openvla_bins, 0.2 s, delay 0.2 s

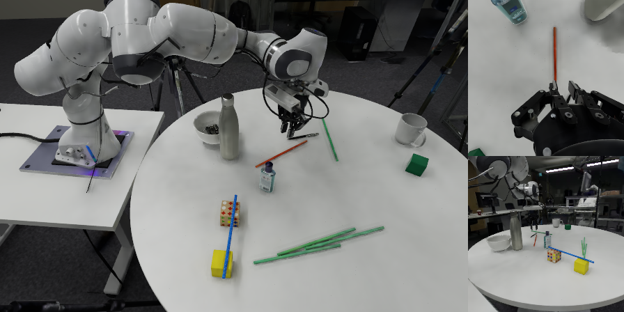R 188 -84 1015, -11 78 62, -53 -57 62, 29. Camera 736, 0 -72 -69

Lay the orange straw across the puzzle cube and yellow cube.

128 127 127 129 128 129 83
